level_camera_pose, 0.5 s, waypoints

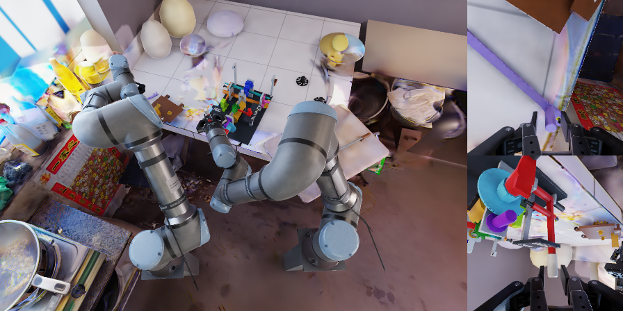R -128 893 668, -27 39 88, -93 12 -34, 27. L -579 1040 854, -26 96 5, -16 1 -99, 36. Camera 1068, -2 89 47, 100 2 0
R468723417473539588407512466027 L355760464474596505484501401036

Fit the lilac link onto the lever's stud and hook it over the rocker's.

L355761463474597504484500401000
